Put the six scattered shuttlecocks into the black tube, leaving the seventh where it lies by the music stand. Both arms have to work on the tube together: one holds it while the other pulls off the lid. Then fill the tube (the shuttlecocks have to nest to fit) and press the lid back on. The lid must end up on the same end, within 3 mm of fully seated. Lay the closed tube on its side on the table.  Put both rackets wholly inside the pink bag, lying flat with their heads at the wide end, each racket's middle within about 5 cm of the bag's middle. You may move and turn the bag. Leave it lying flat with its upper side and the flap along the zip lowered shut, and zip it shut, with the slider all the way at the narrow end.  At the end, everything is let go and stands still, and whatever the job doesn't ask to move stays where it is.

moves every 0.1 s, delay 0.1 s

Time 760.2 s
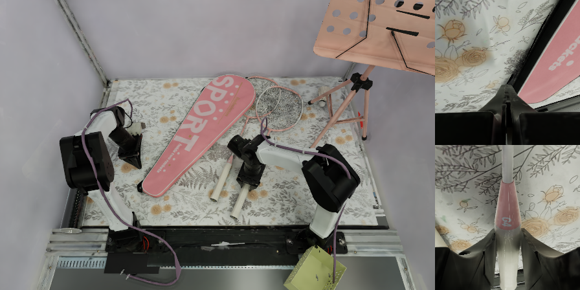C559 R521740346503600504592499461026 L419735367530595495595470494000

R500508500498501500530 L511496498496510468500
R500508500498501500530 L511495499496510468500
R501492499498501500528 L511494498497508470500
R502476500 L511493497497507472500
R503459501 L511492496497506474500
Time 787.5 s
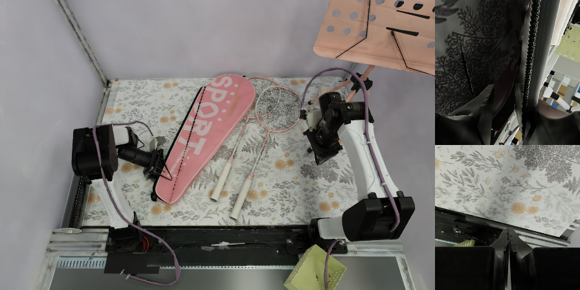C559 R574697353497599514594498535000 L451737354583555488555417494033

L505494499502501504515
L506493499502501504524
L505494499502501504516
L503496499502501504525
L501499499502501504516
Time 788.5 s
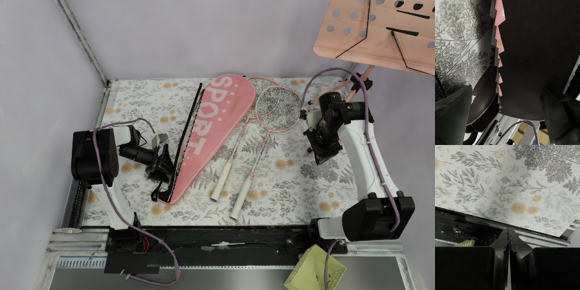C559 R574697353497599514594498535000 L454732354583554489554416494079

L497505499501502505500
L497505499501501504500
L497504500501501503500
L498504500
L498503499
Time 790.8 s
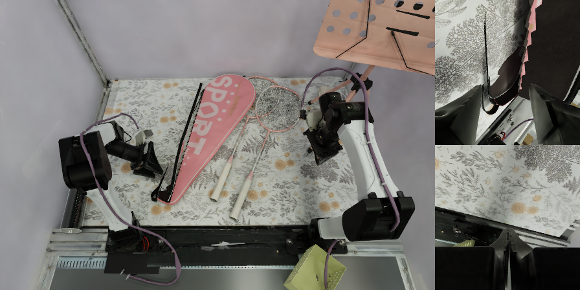C559 R574697353497599514594498535000 L439727359574567503568426495056

L523426493494470491500
L533428490492472491500
L545443485491483493500
L553459482491494496500
L552475481489500497500
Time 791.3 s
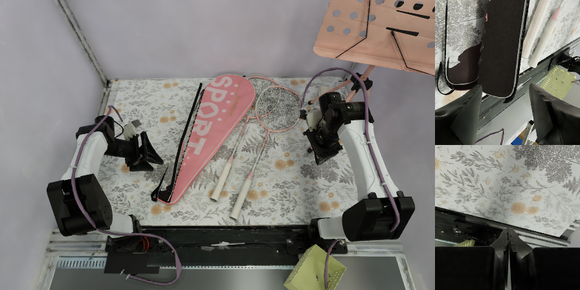C559 R574697353497599514594498535000 L444709357567571522571430509056

L550484481488503499500
L548485481490505500500
L545483483493506500500
L546480484494508501500
L547479486495508501500
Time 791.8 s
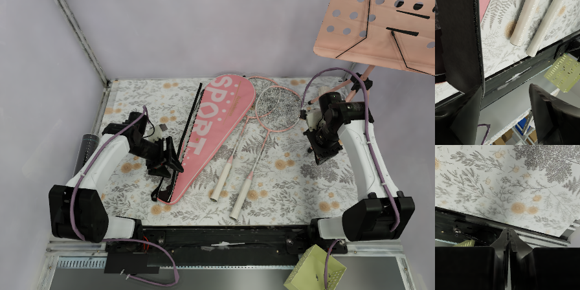C559 R574697353497599514594498535000 L462709349559580506580441505056

L545481486494508501500
L546487483492508502500
L546490482492508503500
L544490482492508503500
L545495480494509503500
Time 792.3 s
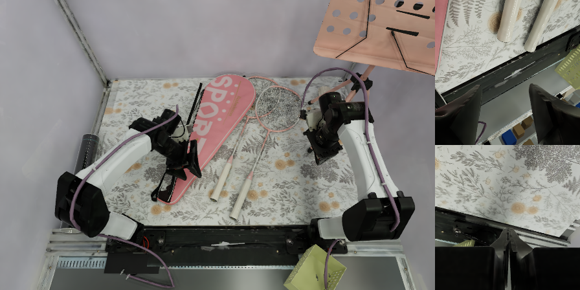C559 R574697353497599514594498535000 L477709344550586497586450492056

L543500480494508503500
L542503479495509503500
L543506481496509503500
L543509483498509503500
L541509484499508502500
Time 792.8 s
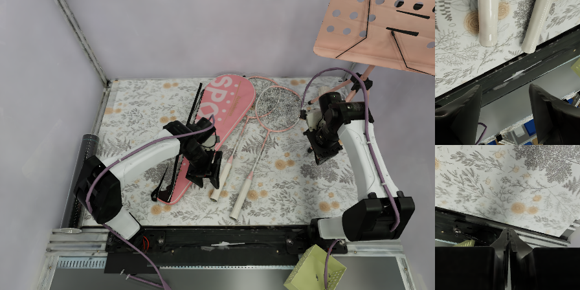C559 R574697353497599514594498535000 L492717337536593490589463476056

L532504487498505500500
L528501489498504499500
L525498490497503498500
L526498490496503498500
L524499488495503498500
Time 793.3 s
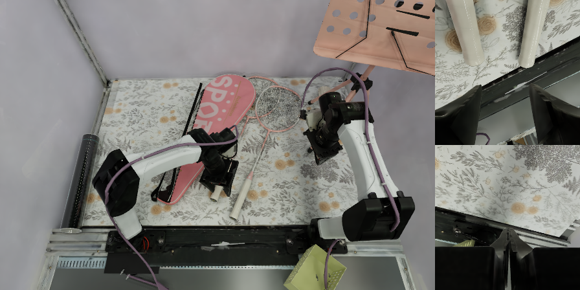C559 R574697353497599514594498535000 L500723335528596492589470465056

L521497487495502497500
L518495488494501497500
L517493488494501497500
L518493488494501497500
L517494488494501497500
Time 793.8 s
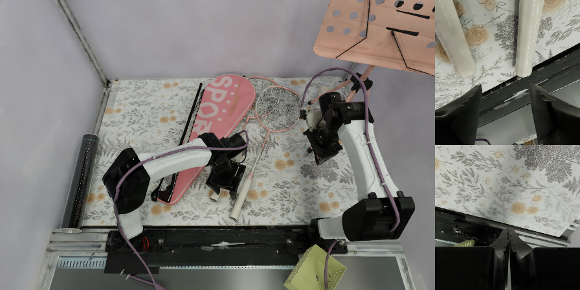C559 R574697353497599514594498535000 L503726334525596493588474461056

L516493487493501497500
L514491489493500496500
L512490489493499496500
L510489489492499496500
L510488489492499496500
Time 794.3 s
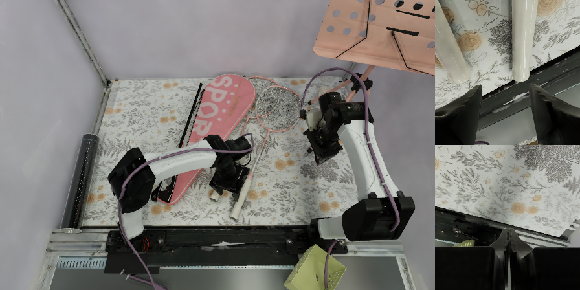C559 R574697353497599514594498535000 L505728334524597493587475458056

L510488489492499496500
L509488489492499496500
L507490488492499496500
L504493487492499497500
L502496488493500498500
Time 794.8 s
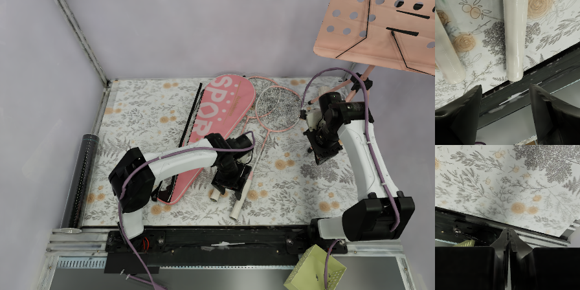C559 R574697353497599514594498535000 L507726334527596492587473460056

L501497492495500499500
L500498495497501499500
L500499498
L500499500
hold
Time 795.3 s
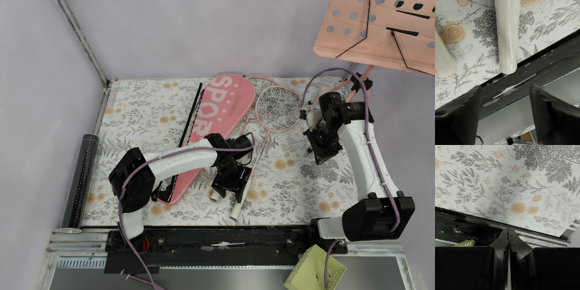C559 R574697353497599514594498535000 L508725331528595486587469462056

L500500502
L500500502
L500500502
L500500502
L500500502
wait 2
L505514499501500500492
L510528496501499500492
L512536495501499500494
L510542493
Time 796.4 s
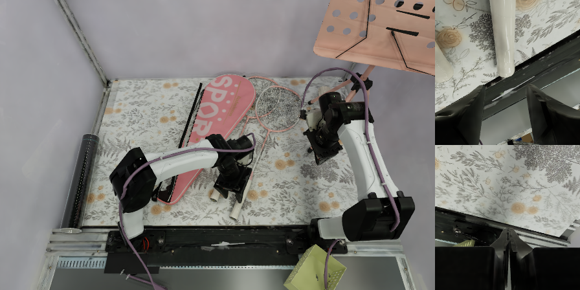C559 R574697353497599514594498535000 L510727330529595487586468461049

L510539496
L510532499502497499493
L509529500502497499493
L506521499501497499495
L503515500
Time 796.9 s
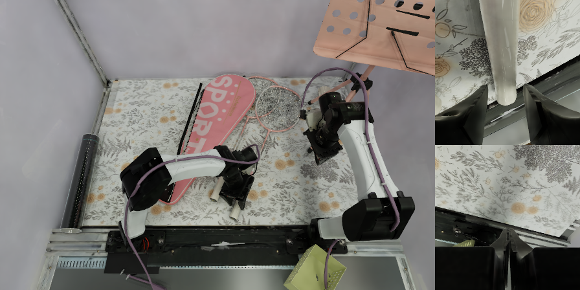C559 R574697353497599514594498535000 L513738328528595487586469460043

L500510500
L499508499
L497508498
L496508498
L497507498500499502460
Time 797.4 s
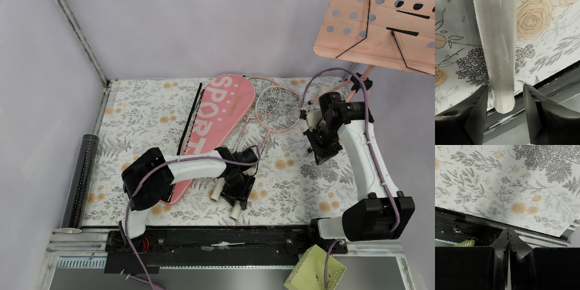C559 R574697353497599514594498535000 L513740328529595487586468461042

L498505499500499501460
L500502500501500500472
L500502500500500500478
L500502500500500500477
L500502500500500500477
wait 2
L500496500
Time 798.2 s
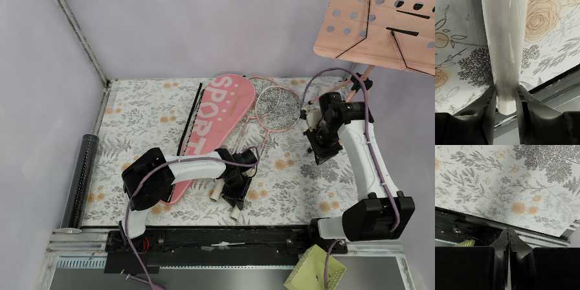C559 R574697353497599514594498535000 L513741328529595487587468462023

L500490500
L500478499501500500490
L501466498
L499452500503500499490
L498439502504500498490
L488432508504501496490
L480427513504501495490
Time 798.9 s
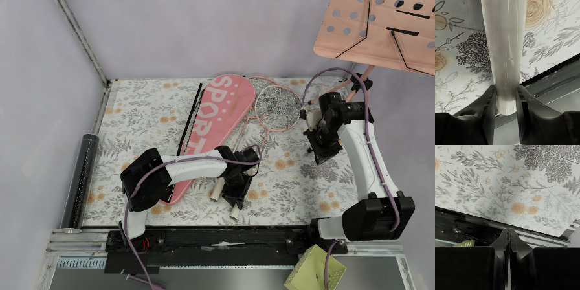C559 R574697353497599514594498535000 L513735327526596488588471462023

L466431518504502496490
L454436522504503497490
L448449520503505498490
L447459515503506498490
L450466509502508497490
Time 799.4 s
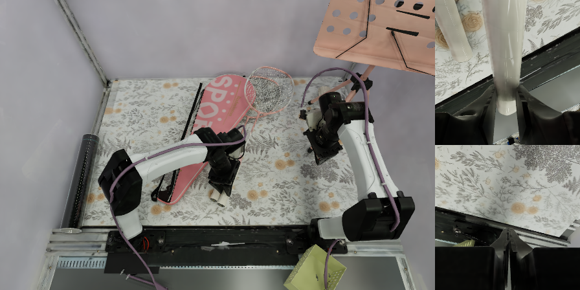C559 R574697353497599514594498535000 L499717335528596491588471462023

L449475505501509497490
L448481503501509497490
L448484503500509497490
L461484501501509496490
L462484501501509496490
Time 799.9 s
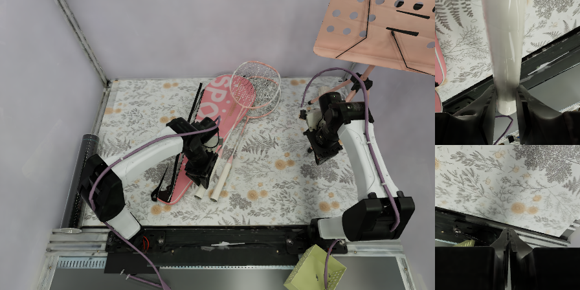C559 R574697353497599514594498535000 L480714339526596490587472460023

L461485500501509495490
L454485501501509495490
L463485500501507496490
L464485498501508496490
L463486497501508496490
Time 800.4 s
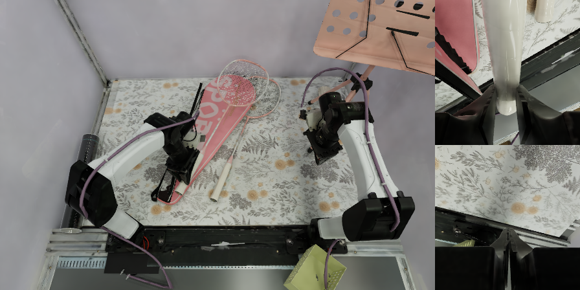C559 R574697353497599514594498535000 L467714342526596490586472457023

L455487497500508496490
L462486497501506496490
L463486495501506495490
L463487494501507495490
L457487494501506495490
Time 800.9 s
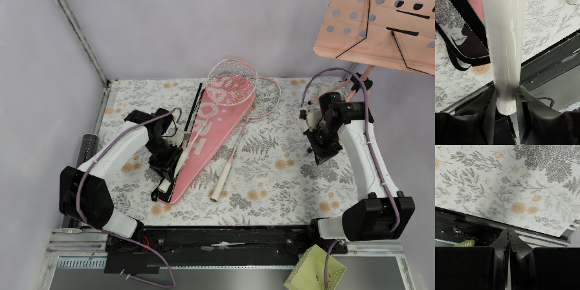C559 R574697353497599514594498535000 L453714344526596489585471455023

L465487494501505496490
L466488492501506496490
L464488491501506496490
L457488491501505497490
L464488491501503497490
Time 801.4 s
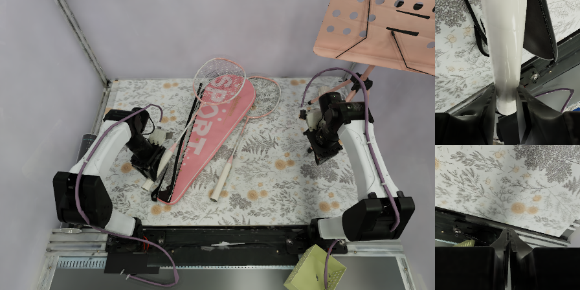C559 R574697353497599514594498535000 L436713345528595489585470456023

L465488490501505497490
L464489490501505497490
L458489491501504497490
L467489492501503498490
L469492490500504498490
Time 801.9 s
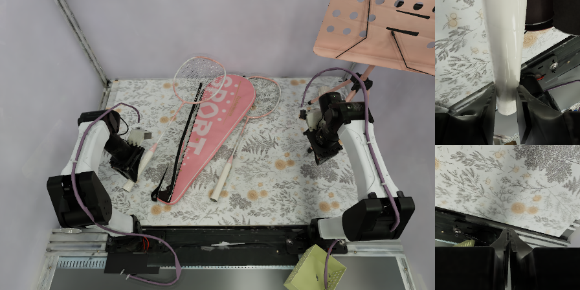C559 R574697353497599514594498535000 L422714344529595491586470459023

L468493489501503497490
L466494488501502497490
L463499483501499497490
L466504478501499497490
L475504479501500497490
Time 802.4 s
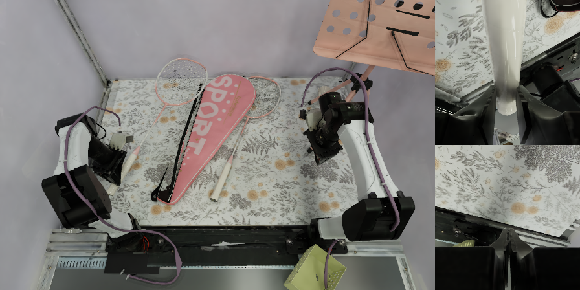C559 R574697353497599514594498535000 L406716340529595493588470463024

L477510476501499497490
L478513477502498497490
L484510481502499497490
L486515485502499498490
L491517492502501499490
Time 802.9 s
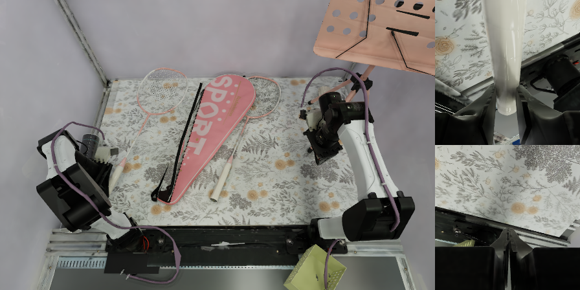C559 R574697353497599514594498535000 L398722332531595494590469470024

L495516493502502498490
L496515496
L498512499502502499490
L500512500
L501510500
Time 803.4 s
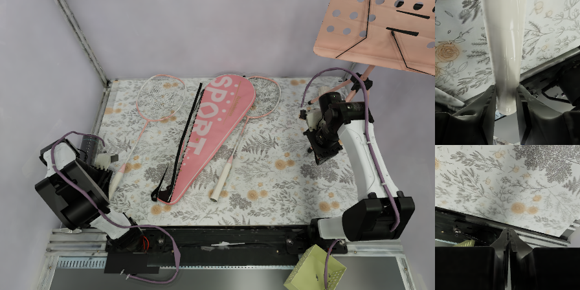C559 R574697353497599514594498535000 L396731330530595493590470470024

L502504500
L502502501
L503501500501501497490
L503503499500501497490
L504504498500501497490
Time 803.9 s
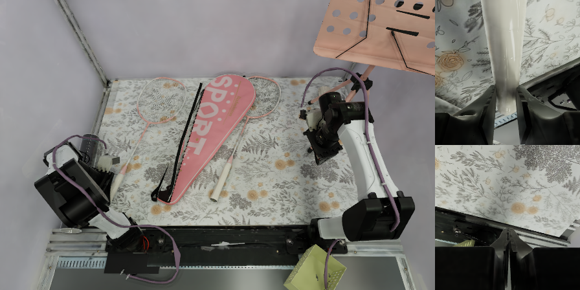C559 R574697353497599514594498535000 L395735330529595494591470470024

L504504498500501497490
L504500499501501497490
L504497499501501497490
L504495499501501497490
L505494499500501496490
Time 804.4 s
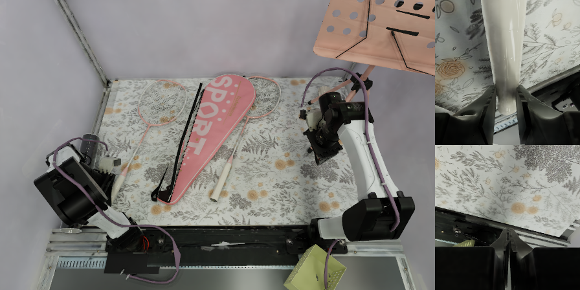C559 R574697353497599514594498535000 L395737330529596494591471470024

L505493498500501496490
L505493498500501496490
L505493498500501496490
L505493499500501497490
L503494501
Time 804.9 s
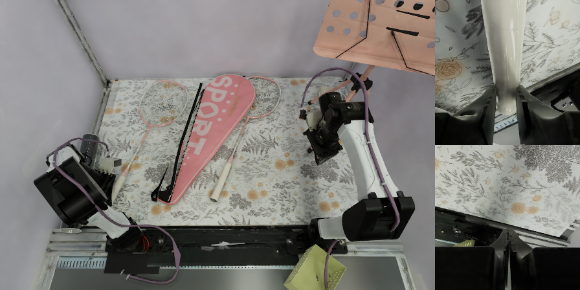C559 R574697353497599514594498535000 L396737329530595492590469469024

L501495502
L500497503
L500498502
hold
hold
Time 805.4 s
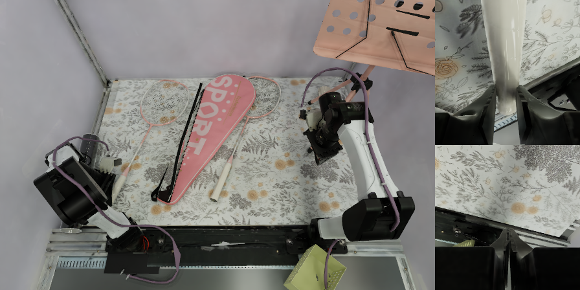C559 R574697353497599514594498535000 L396736330532594492589467469024

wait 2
L498502500500501499490
L497504499499503498490
L497506498497504497490
L498508497496504496490
L500510495494504495490
L500510494494504495490
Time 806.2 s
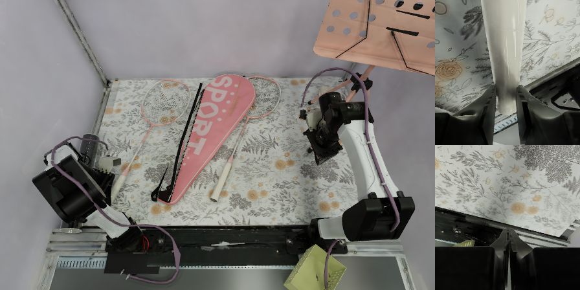C559 R574697353497599514594498535000 L396737330534594491587465466024

L500507494495503496490
L500505495496502497490
L500503495496501498490
L501503496496501499490
L501503495496501499490
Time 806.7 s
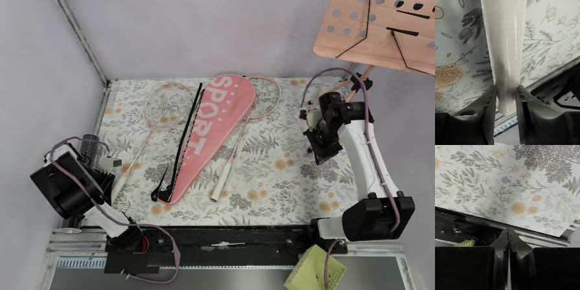C559 R574697353497599514594498535000 L395738330535593489586463465024

L501504495496501499490
L501503495496501499490
L500502496497501499490
L500501497
L500500498
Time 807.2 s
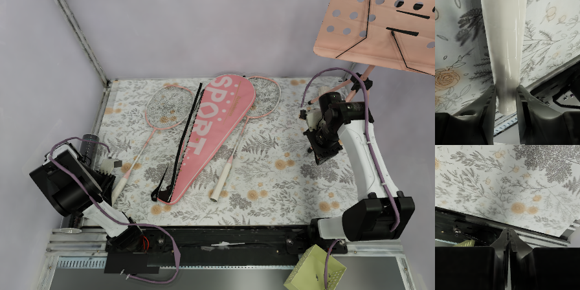C559 R574697353497599514594498535000 L396739329537592486585460466024

hold
hold
hold
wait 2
L499500500501503500490
L497500501501506500490
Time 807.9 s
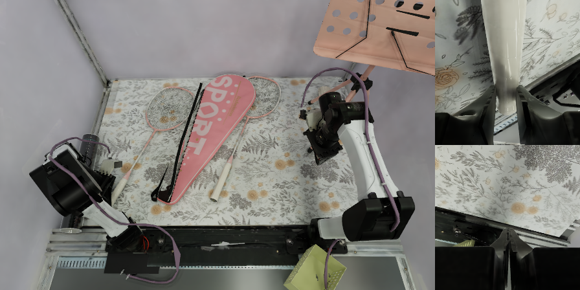C559 R574697353497599514594498535000 L396739328537592485585460466024

L497500501501508500490
L497500501500509500490
L499500501500509499490
L501500502499509499490
L503499502499509498490
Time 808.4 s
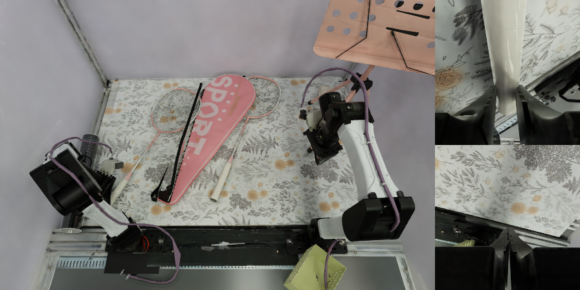C559 R574697353497599514594498535000 L395739328536592483582460459024

L504499503499508498490
L506499504499508498490
L508500505499508498490
L511500507499508498490
L513499509498507498490
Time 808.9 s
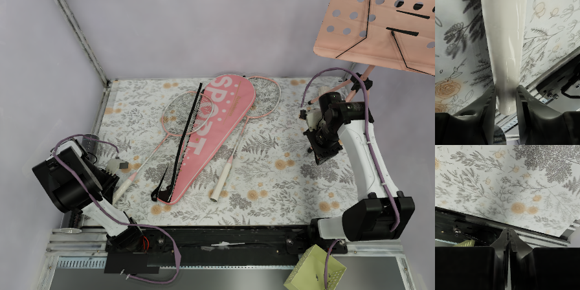C559 R574697353497599514594498535000 L397739329536591478576458451024

L516499510499505498490
L519499510499503498490
L522499508
L524499508499498498490
L525499507500497498490
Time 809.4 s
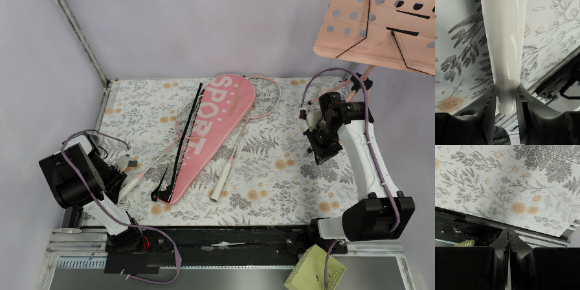C559 R574697353497599514594498535000 L402739332534590474570457443024

L526500507500496498490
L526500507500495498490
L526500507500494499490
L526500507501494499490
L526501507501493499490
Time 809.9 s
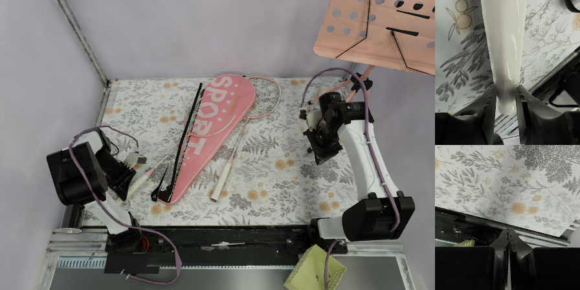C559 R574697353497599514594498535000 L411738336534590472569456443024

L526501507501493500490
L525500508501493500490
L525500508501492500490
L525500508501492500490
L524500510501492500490
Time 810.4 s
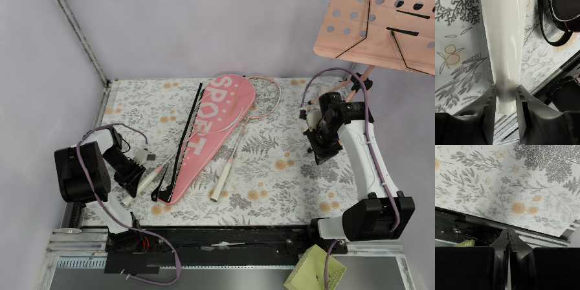C559 R574697353497599514594498535000 L418738338535589472570455444024

L525500511502493500490
L524500513502493500490
L523500517502493500490
L521499523502494500490
L520499528502495500490
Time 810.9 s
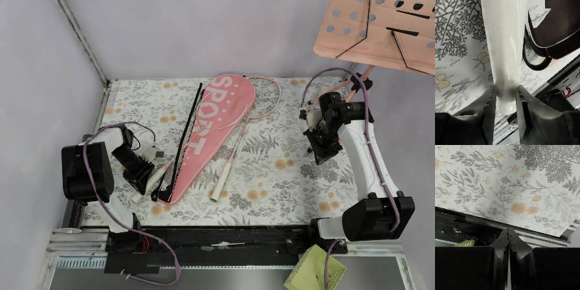C559 R574697353497599514594498535000 L426738341535590473571456446024

L521501531501495499490
L521501531501494499490
L523501528501493498490
L525501525501492499490
L529502515501490498490
